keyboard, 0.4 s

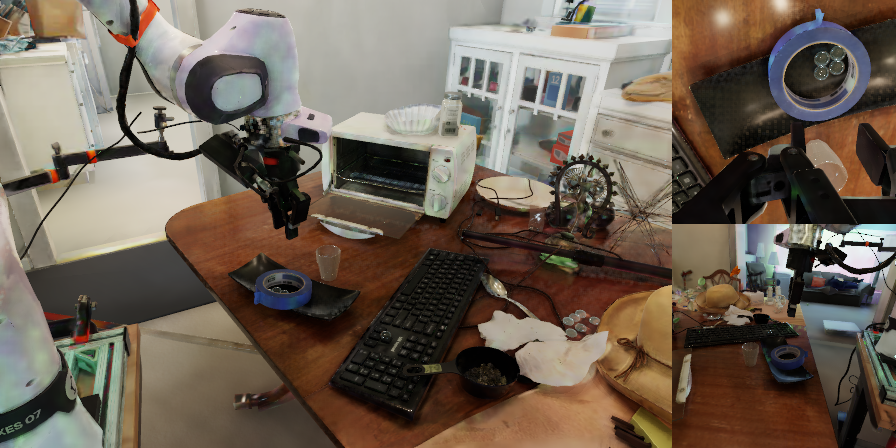R -93 370 698, 1 99 12, -62 -8 78, 39. Camera 542, -1 46 89, 100 1 0

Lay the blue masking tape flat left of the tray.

> a19 f30 w18 k3 q3
